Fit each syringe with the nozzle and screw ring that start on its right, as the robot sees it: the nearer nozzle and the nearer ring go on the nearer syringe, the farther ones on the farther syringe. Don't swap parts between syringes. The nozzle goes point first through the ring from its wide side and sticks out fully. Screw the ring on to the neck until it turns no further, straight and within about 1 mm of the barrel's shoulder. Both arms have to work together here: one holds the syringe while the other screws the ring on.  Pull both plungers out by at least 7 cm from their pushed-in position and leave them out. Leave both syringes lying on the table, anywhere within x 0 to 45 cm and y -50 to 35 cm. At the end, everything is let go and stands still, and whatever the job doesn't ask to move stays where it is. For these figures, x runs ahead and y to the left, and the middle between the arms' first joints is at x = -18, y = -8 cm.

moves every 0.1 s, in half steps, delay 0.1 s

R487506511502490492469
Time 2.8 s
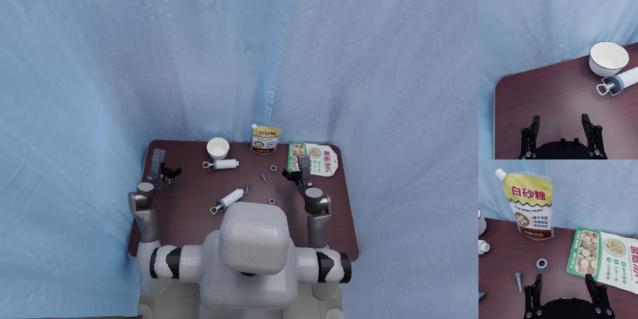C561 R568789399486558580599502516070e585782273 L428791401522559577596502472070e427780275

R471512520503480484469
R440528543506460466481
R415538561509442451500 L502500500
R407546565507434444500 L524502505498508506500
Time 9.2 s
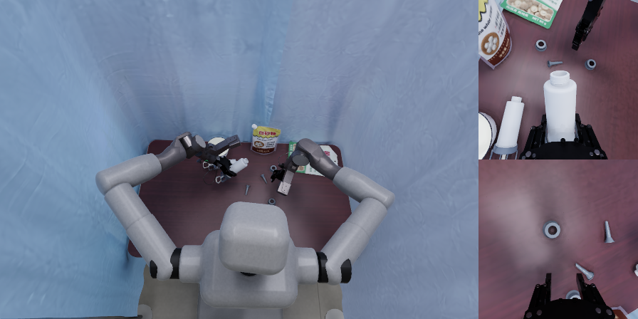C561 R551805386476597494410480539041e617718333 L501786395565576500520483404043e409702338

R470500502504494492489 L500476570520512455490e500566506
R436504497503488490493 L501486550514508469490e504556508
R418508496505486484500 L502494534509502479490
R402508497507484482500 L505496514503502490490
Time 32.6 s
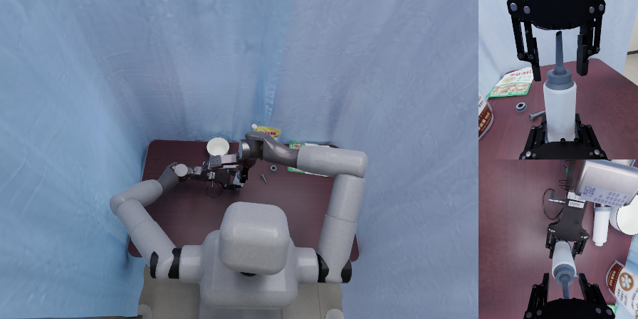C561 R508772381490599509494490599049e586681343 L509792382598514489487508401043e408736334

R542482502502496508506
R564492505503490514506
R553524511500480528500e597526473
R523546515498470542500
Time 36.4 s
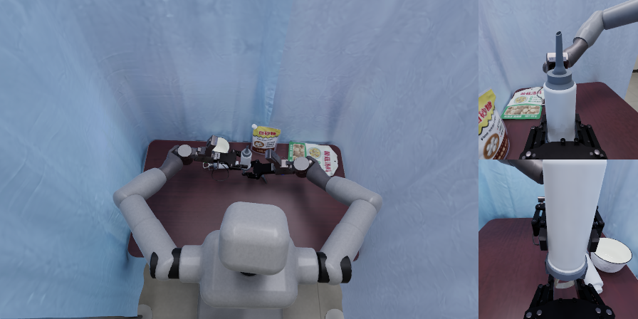C561 R510790396405530507508501600033e613730334 L515768395599505488488500401043e411732338

R498500500500500500468
R498500500500500500468
R498506500
R498512500
R498528500
R500542498
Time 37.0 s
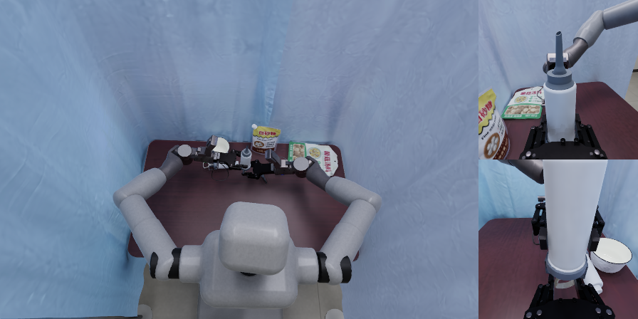C561 R510791396405529507508500600033e612731335 L515769395599506488488501401043e411732338

R500554498
R500558498
R502560496e480542497
R502558496e478542495
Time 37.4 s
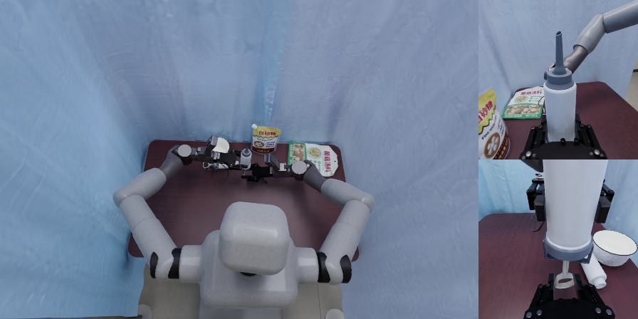C561 R510800396405530507508500600033e609735336 L515769395599506488488501401043e411732338

R500550498
R500542500
R500530500
R500520498
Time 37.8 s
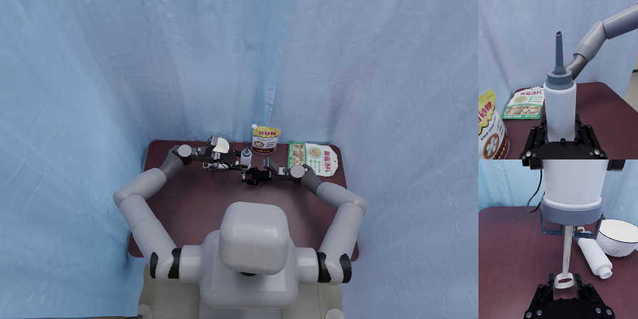C561 R510809396405530507507500600033e605741335 L515768395599505488488500401043e411732338

R500510498
R500504500
hold
hold
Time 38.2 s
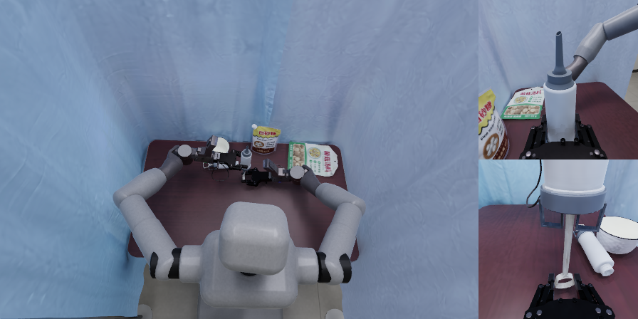C561 R510810396405530507508500600033e604742335 L515768395599505488488500401043e411732338

R500502500500500500520
R500502500500500500520
R500502500500500500518
hold
hold
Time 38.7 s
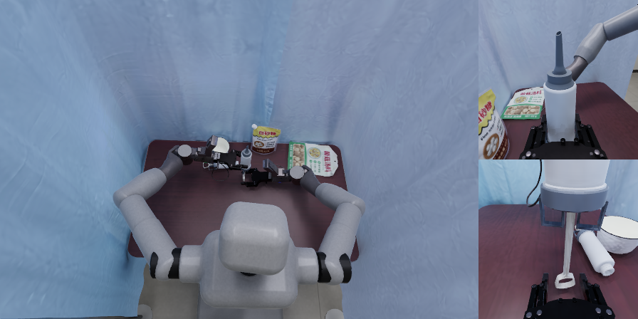C561 R510811396405530507508501600051e604743335 L516768395599505488488500401043e411731338

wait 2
R512496499 L493510484501502522490
R524492499 L488522469500506542490
R554484497 L484518457501508554490
R576478494 L483522451499508562490
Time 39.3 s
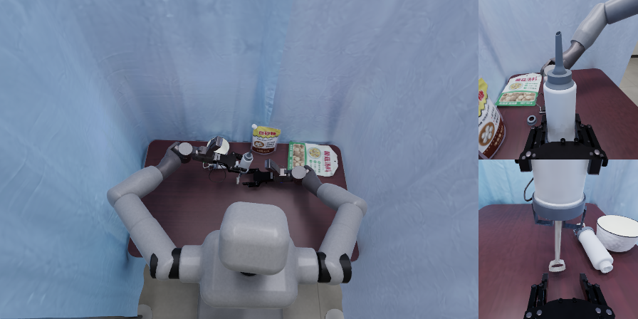C561 R513810395405530506507501600052e606742334 L514773391596526486486497401043e408725337

R592480493 L481524445501510562490
R596480491 L479530441503512562490e496450498
R586486489 L475542437505514562490e504460504
R576488492e534498466 L476544433507514560490
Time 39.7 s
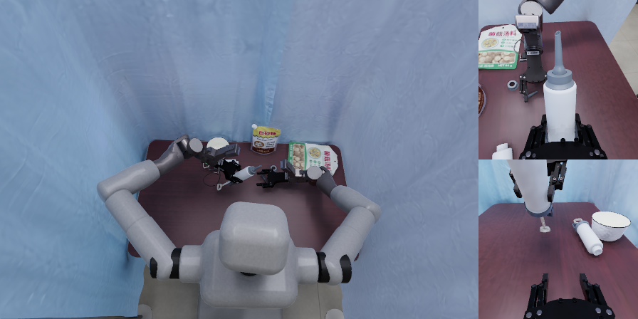C561 R530806393405530506507501600052e615738329 L509781380573566481483491402043e406712337

R550492493e523504475 L480554427507512560490
R534496496 L480562425507508562490
R516500497 L484570423511498561490
R508500500 L490572422513492561490e570512544
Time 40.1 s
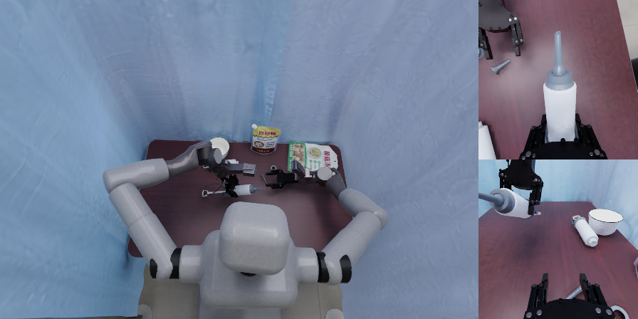C561 R539805391405530507507500600052e619738325 L504793367536592484484489402043e413705341

L494574418511492559490e587544551
L502576418513490555490
L503572440508494538490
L486574469510496534490e608484528
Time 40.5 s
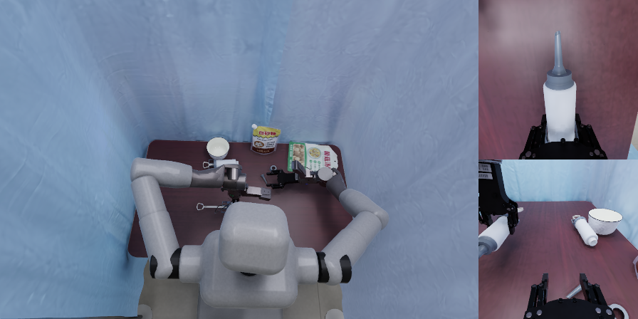C561 R540805391405530507507500600052e620738325 L504806353501600493496493400043e429708350

L485558487505500520490e567492514
L494536500
L496520504
L498514498e522478501
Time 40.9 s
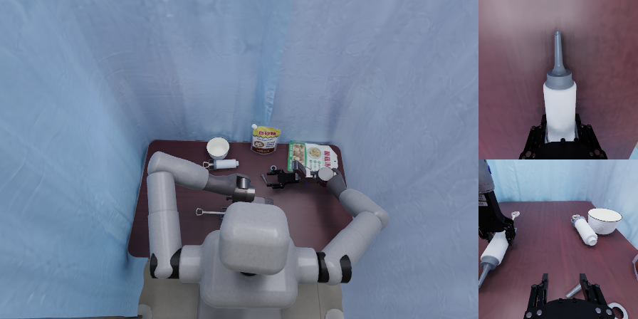C561 R540805392405530507508500600052e620738325 L502816351490599496497496400043e442706353

L498508498e520476501
L492502506
L494502502
hold
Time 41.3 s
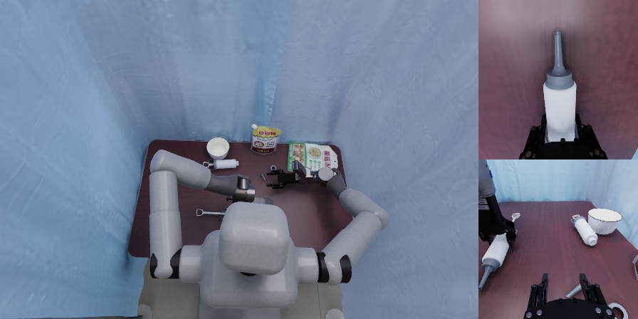C561 R540805391405530507508500600052e620738325 L502818351490599496497496400043e445704353

hold
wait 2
L498500500500500500520
L498500500500500500520
L500500500500500500518
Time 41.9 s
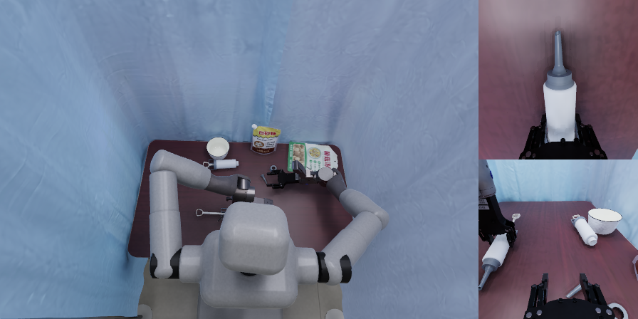C561 R540805391405530507508500600052e620738325 L502818351490599496497496400051e445704353

hold
hold
hold
hold
R502498504510494495488 L502490500
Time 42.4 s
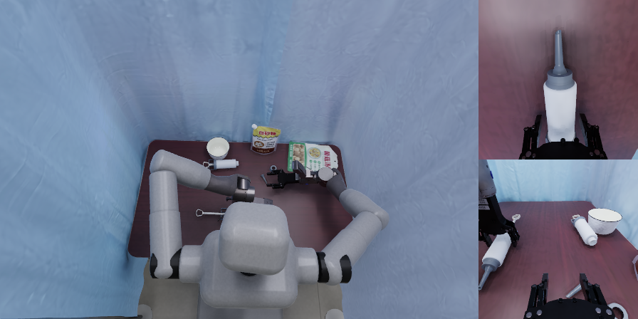C561 R540805391405530507508500600052e620738325 L502818351490599496497496400062e445703353

R502498508517486489488 L502478500
R507494520537472478492 L504452504e507442490
R509490524554460469500 L505432510e505420484
R512486531564454464500 L486424537504496494500
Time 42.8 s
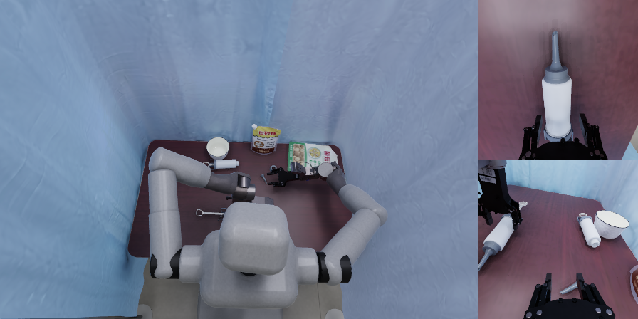C561 R541805393408540500491481598040e618735328 L502811350490599495498495400062e444697352

R512484531566450462500 L471426550501490490500
R511484521564448464500 L464444576507482486495e440442467
R509484514564446466500e500472508 L463464590511478483495e446460471
R506488502562442467500e508482500 L475494601519470487500
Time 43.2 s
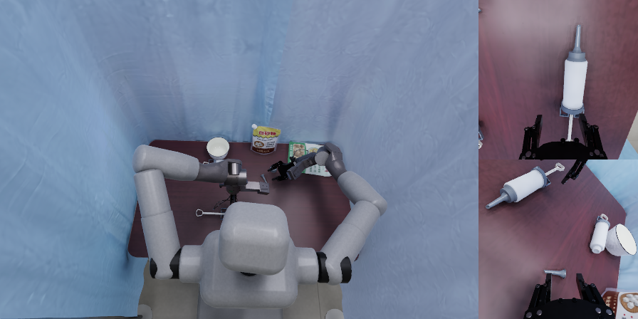C561 R544804397424565493449448569040e616728333 L498799361499600497505497400059e437686347

R502484498561440471500 L498516606527462489500
R508482500557436471500 L515534601530470494500
R516482503555434471500 L522538603532476498500
R527480511553430471500 L520524607530494508500
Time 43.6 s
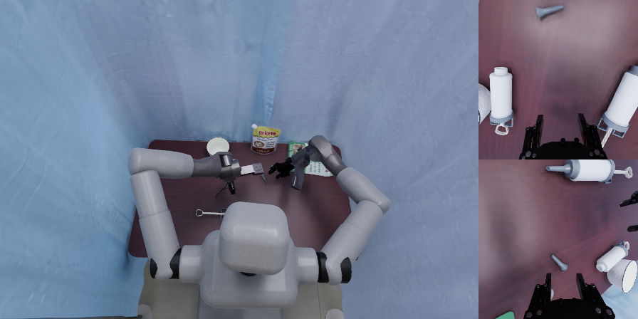C561 R547803397445584495416446512040e617724333 L497802384503598518528517405058e434690348

R533480514549426471500 L510510610527510517500
R537482516543430472500 L500494602523522521500
R543482516540428468500e499430510 L491488589519526523500
R535486510531442474500e496436508 L491486563513518517500e524502503
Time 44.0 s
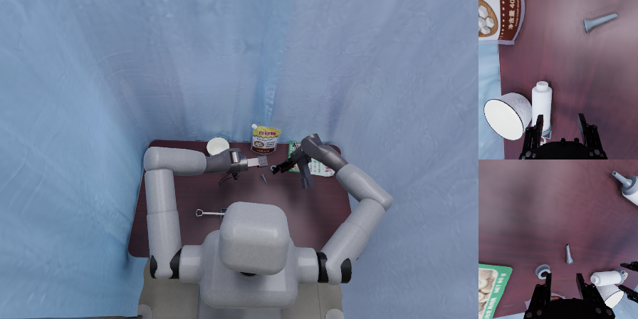C561 R553800399461592502415465461040e617720333 L499803404496593536516536408058e444693351

R524488507521458481500e498444506 L494490540509510512500e508510504
R514494503510484491500 L499500514
R504498502 L502502504
hold
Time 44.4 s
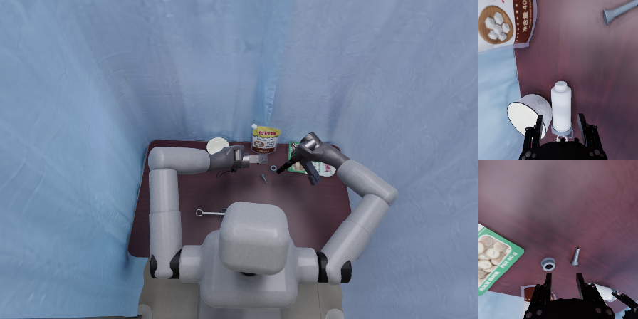C561 R557798400469595505424479439040e617712334 L498801412492590542506542410058e447694352

hold
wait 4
L498510504
L498522508
L495544514
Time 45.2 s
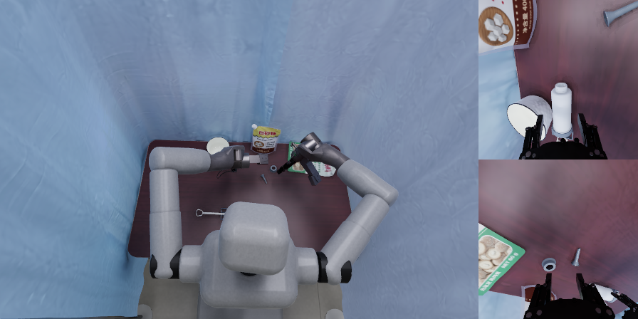C561 R557798400470595506424479439040e617711334 L499803412492590542506542410058e448696352

L493562520e501560512
L489564521500498500500e497566510
L493560514
L495540514
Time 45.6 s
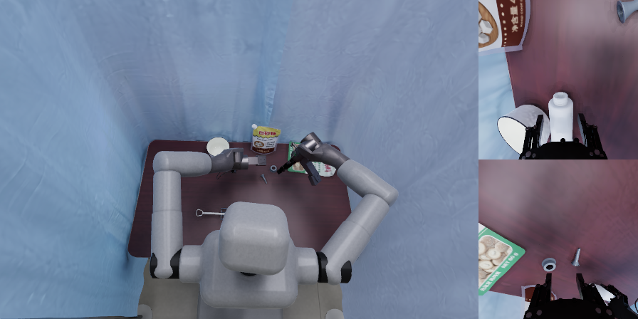C561 R557798400470595506424479439040e617711334 L498813416492590542507543410058e448704354

L497526510
L496512504500498500460e494522500
L498504500500500500460e492516500
L500502498498498498460
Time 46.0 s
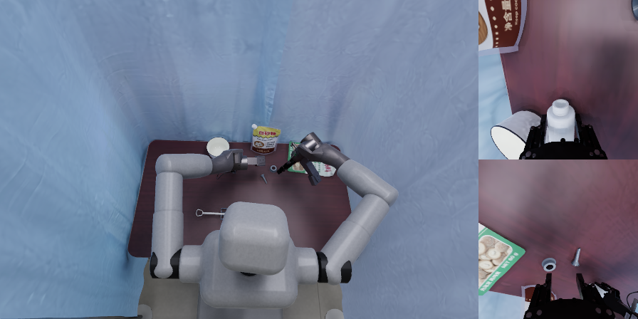C561 R557798400470595506424479439040e617711334 L497817418492590543507543410044e449709354

L500502498498500500460
L500502498498500500460
L500502498500500500460
hold
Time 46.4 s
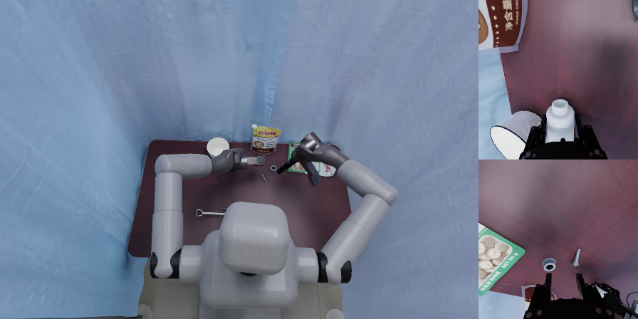C561 R557798400470595506424479439040e617711334 L497817418492590542507543410043e449709354

hold
hold
hold
L500494496
L500486492500496498490
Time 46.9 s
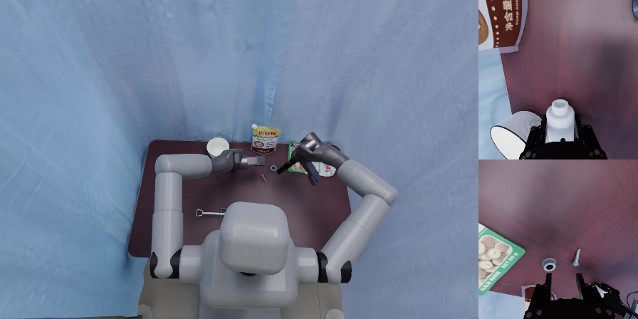C561 R557798400470595506424479439040e617711334 L497817418492590542507543410043e448710354

L500480462509484489490
L501476438517476483490
L504496422500498496490
L507506436487520511490
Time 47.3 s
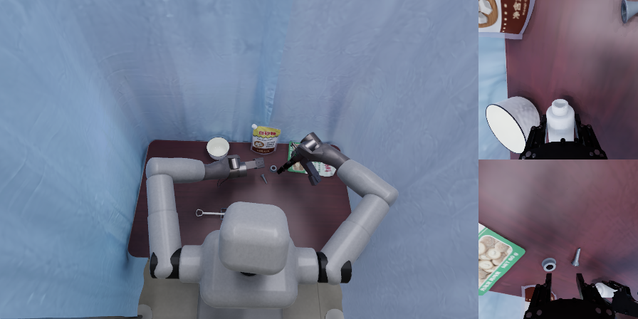C561 R557798400470595506424479439040e617711334 L496815409493589546519546413043e440713353

L503504474493518510490
L498506498498510506490e530466504
L498508504e528472502
L497502510
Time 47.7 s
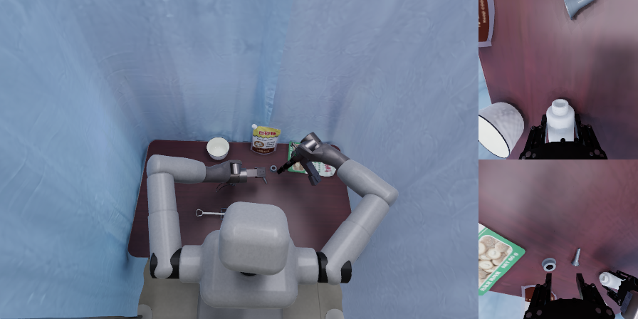C561 R557798400470595506424479439040e617711334 L497817402493591541508541409043e441709353

L496502506502500502514
L496500504502500502514
L496500502500500502512
L498498504
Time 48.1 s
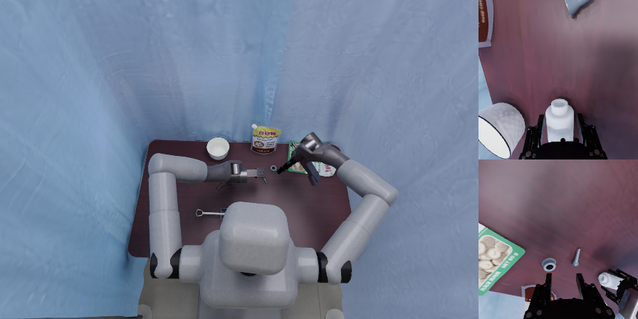C561 R557798400470595506424479439040e617711334 L497818403492591541507542409054e443708353

L498498504
L498498504
L498498504
L492496502494500500500
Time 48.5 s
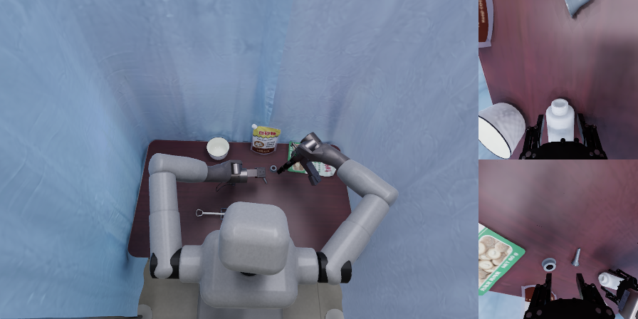C561 R557798400470595506424479439040e617711334 L497818403492591541507542409056e443707353

L488494499488498499500
L474488501476498497500
L462486500464498496500
L452490509462496496500
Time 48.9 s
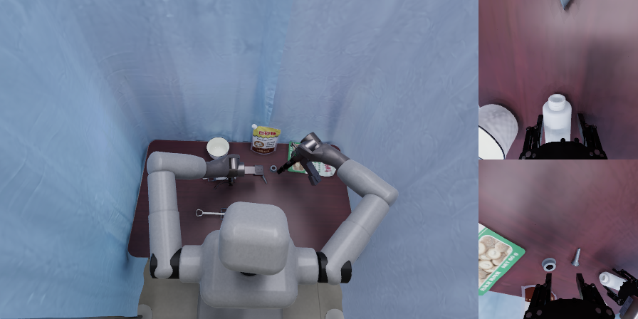C561 R557798400470595506424479439040e617711334 L494818400493596526508527404056e443704353

L452504507462496496500e494508500
L462510508472498498500e490528503
L478512503480496497500
L494506500490498499460
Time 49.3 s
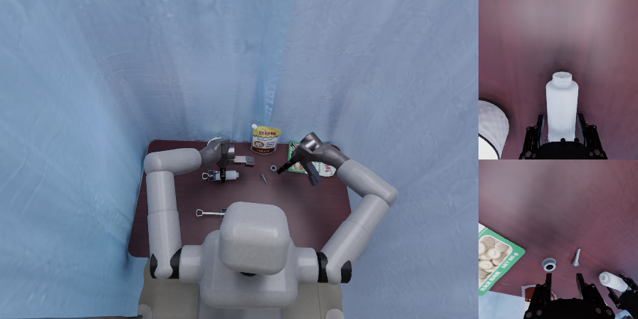C561 R557798400470595506424479439040e617711334 L485818401495600502509503400056e442703353

L498502502498500500460e496510500
L502502498500500498460e492508500
L504502496498498498460
L502502496498500500460
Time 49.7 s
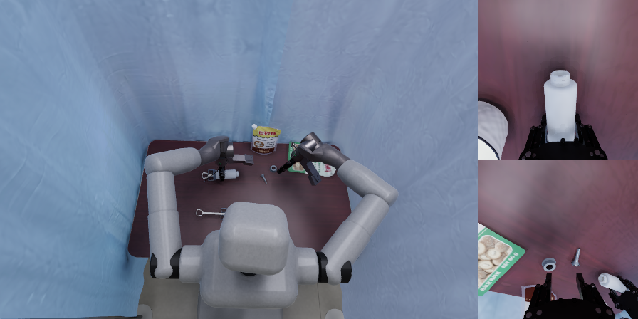C561 R557798400470595506424479439040e617711334 L485818401495600500510501401043e442705353

L502502496
hold
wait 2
L502486498
L502472498
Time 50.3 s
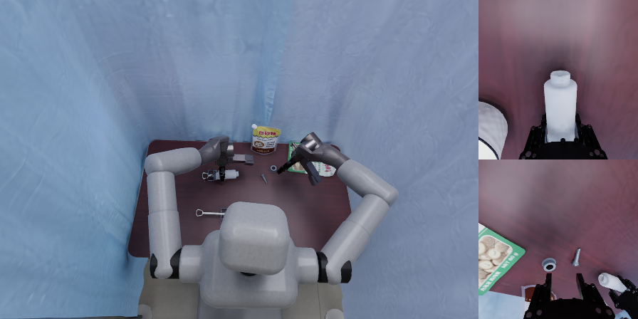C561 R557798400470595506424479439040e617711334 L485819401495600500510500401043e442705353

L512446491501504484490e445480487
Re492474504 L521428483500510470490e413478475
Re490468507 L534428468497514452490
R504498502 L544434464497516440490
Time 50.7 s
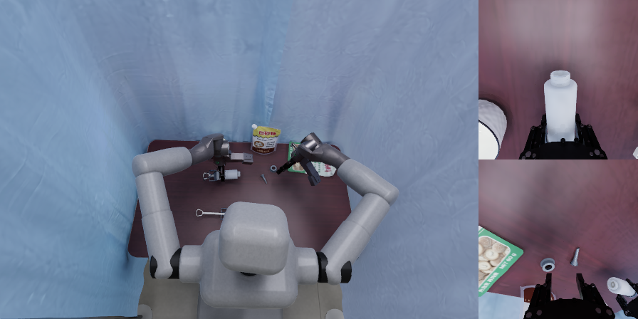C561 R557798400469595505424479439040e617710334 L488809396510599497503497400043e431702350

L536446468495510438490
R496502500 L533454476495506438490
R476508495498506498490e481480515 L529466484497502438490e426558458
R454514493496514496490e469484522 L524472491497498438490e438570459
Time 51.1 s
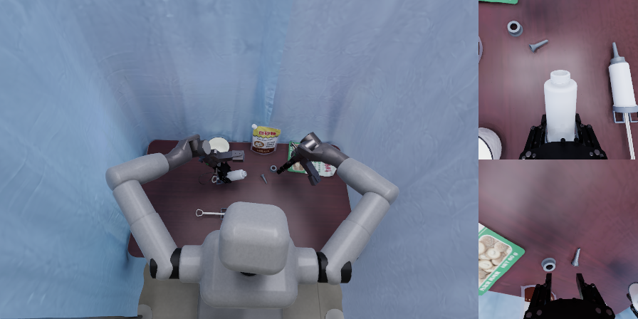C561 R556799400470595506423479440039e615708336 L497799390552585492492495400043e413705341

R432528496491516478493 L524478491497498438490
R418540500486518465500 L524482493499498438490
R418536504490514462500 L523490487501500440490
R442528509494512462500e356474550 L521496483505502440490
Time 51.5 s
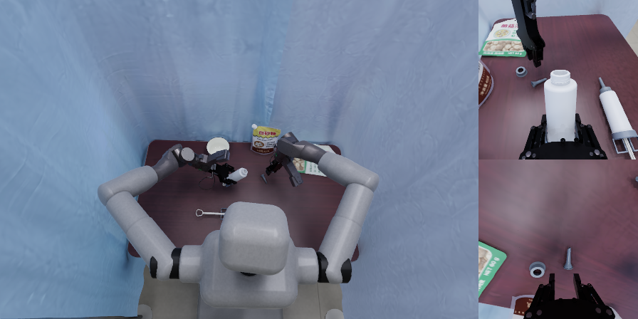C561 R543804400487599502413489452030e601707345 L504793386584553490489498401043e405719335

R476516509497508476500e407470525 L519502483505502448490e509586485
R501500514503502490500 L517506483504502454490e517582489
R515498511 L516502491502500466490
R508498506 L508506498501498482490
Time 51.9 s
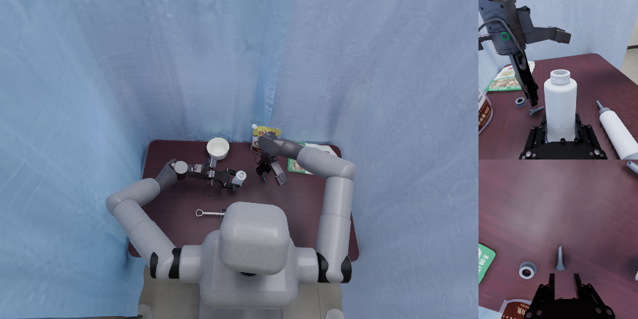C561 R537807400499600500411499455030e585705350 L508792382597519488487505401043e406734333

R506498504 L504498504502498492490
R506498504e492486500 L500498506
R504500504e494488500 L500496506
L500496506
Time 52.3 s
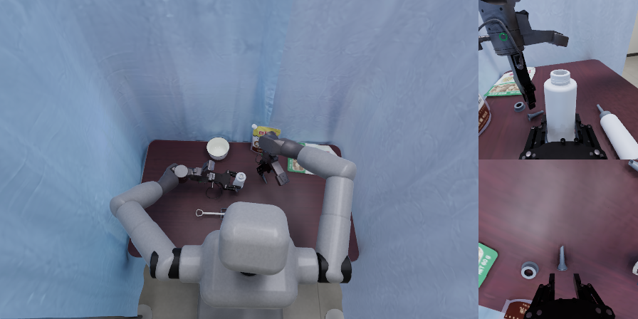C561 R538807401500600500410500456030e584704350 L509793381598514489488506401043e408737332

L500496506
L500496506
L500498506
L500498504
hold
